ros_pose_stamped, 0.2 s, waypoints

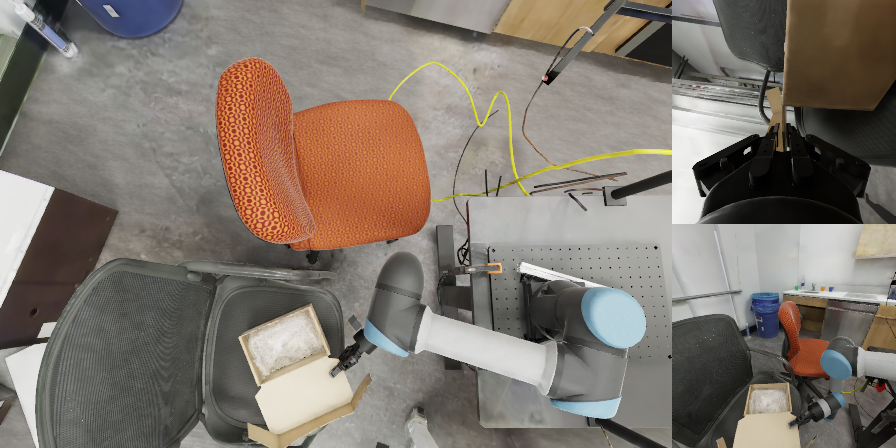R 571 182 559, 75 66 -1, 8 -10 -99, 12. Camera 557 -74 1868, 0 -15 -99, -100 2 0
pose: {position: {x: 0.5713, y: 0.1818, z: 0.5592}, orientation: {x: -0.663, y: 0.252, z: -0.330, w: 0.623}}
gripper: {position: 0.0121}

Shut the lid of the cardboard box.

pose: {position: {x: 0.5712, y: 0.1819, z: 0.5588}, orientation: {x: -0.660, y: 0.257, z: -0.326, w: 0.626}}
